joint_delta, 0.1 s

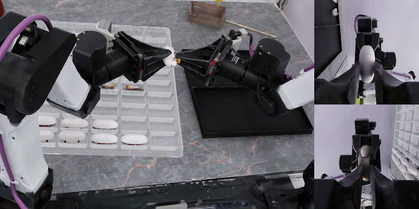R joints 28 94 27 65 -28 89, 296 -19 182, 56 83 -2, -2 -1 -100, 13. L joints -27 94 27 66 29 -89, 297 24 182, 56 -83 -1, 1 -1 100, 22. Camera -266 190 713, 61 -20 -77, -12 -98 16

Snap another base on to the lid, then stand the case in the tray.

R503499496499512503487 L500498497495493498478
